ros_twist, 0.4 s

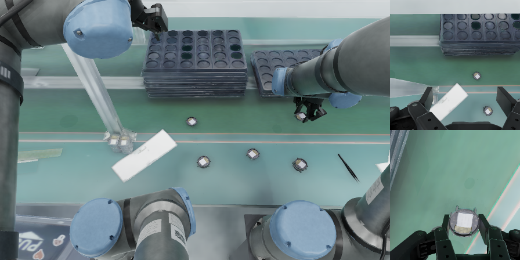R 452 -396 54, 0 0 -100, -89 -46 0, 42. L 377 143 452, 46 -1 -89, 0 -100 1, 87. Camera -112 2 795, 56 1 -83, 1 -100 -1

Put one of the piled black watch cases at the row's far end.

right_twist: {linear: {x: 0.020, y: -0.225, z: -0.019}, angular: {x: 0.02, y: 0.01, z: -1.24}}
right_gripper: {position: 0.025}
left_twist: {linear: {x: 0.000, y: 0.000, z: 0.000}, angular: {x: 0.00, y: 0.00, z: 0.00}}
left_gripper: {position: 0.087}
